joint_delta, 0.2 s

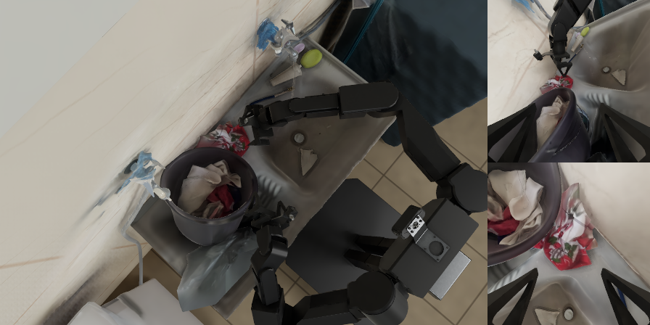R joints -88 11 101 -56 -94 9 41, 633 33 312, 36 50 -79, 80 -60 -1, 99. L joints 38 -46 -11 117 57 -42 -64, 418 186 437, 62 -63 -47, -76 -33 -56, 99. Camera 414 296 1615, 12 -13 -99, -75 -66 -1

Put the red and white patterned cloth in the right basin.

R507489498516509514481501 L500500500500500500500499
